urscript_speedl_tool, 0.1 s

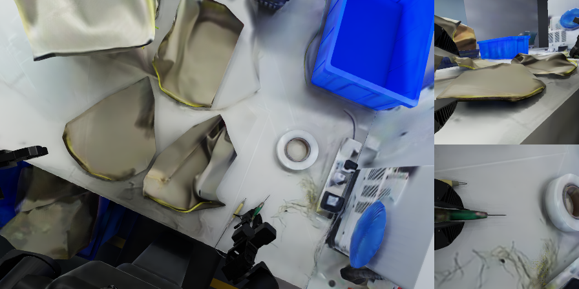R 131 1084 -140, 29 82 50, 74 14 -65, 18. L -581 1019 84, 93 24 29, -26 97 2, 58. Camera 1114, 0 99 10, 100 0 0

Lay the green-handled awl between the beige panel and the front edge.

speedl(in_tool([0.046, -0.081, -0.190, 0.30, -0.10, -0.49]), a=5) # right
rq_move(255) # right
speedl(in_tool([0.000, 0.000, 0.000, 0.00, 0.00, 0.00]), a=5) # left
rq_move(94) # left
